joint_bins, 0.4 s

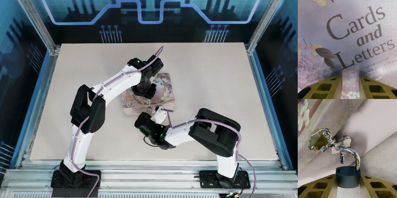R joints 62 109 45 20 34 81, 276 24 35, 76 27 -59, -24 -72 -65, 23. L joints -39 125 109 -66 -2 -21, 358 21 98, 13 -5 -99, -31 -95 1, 19. Camera -165 -5 967, 50 1 -86, 1 -100 -1

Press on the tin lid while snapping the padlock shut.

128 132 132 119 134 90 0 128 128 128 128 128 128 55
